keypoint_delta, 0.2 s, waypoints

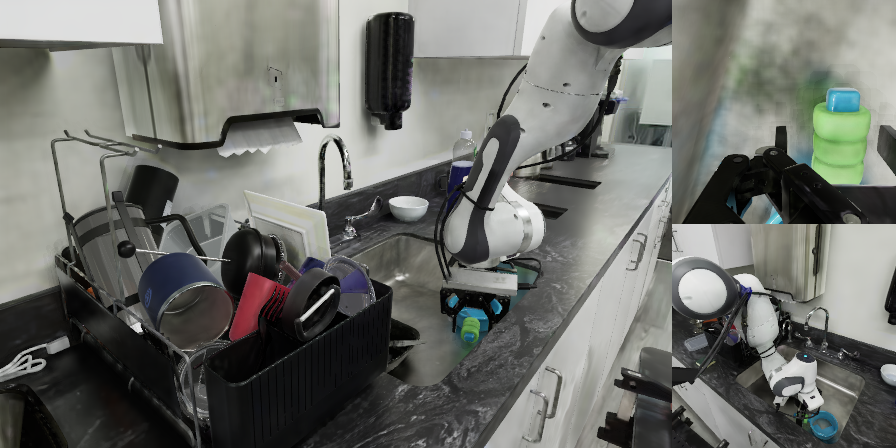R 292 548 827, 2 100 -2, -94 3 35, 70. Camera 435, 0 34 94, 100 1 0

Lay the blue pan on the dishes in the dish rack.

R498502501499503502491498506
